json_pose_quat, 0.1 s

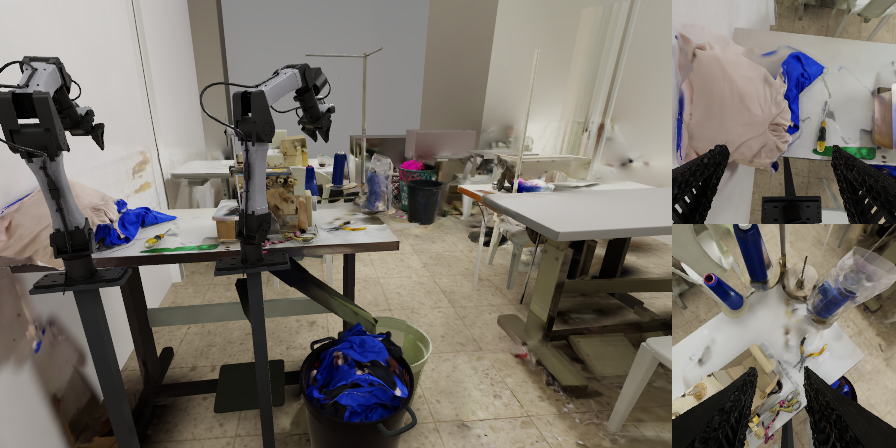R 296 -481 334, 44 -35 -83, -67 -74 -4, 45. L 279 259 329, 51 -2 -86, -1 -100 1, 94. Camera -947 -256 466, 92 -21 -34, -22 -98 0
{"right": {"position": [0.296, -0.481, 0.334], "rotation": [0.085, 0.890, -0.351, 0.279], "gripper": 0.045}, "left": {"position": [0.279, 0.259, 0.329], "rotation": [0.007, 0.964, -0.003, 0.265], "gripper": 0.094}}

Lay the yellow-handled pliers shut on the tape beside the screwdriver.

{"right": {"position": [0.275, -0.505, 0.259], "rotation": [0.046, 0.844, -0.494, 0.205], "gripper": 0.046}}
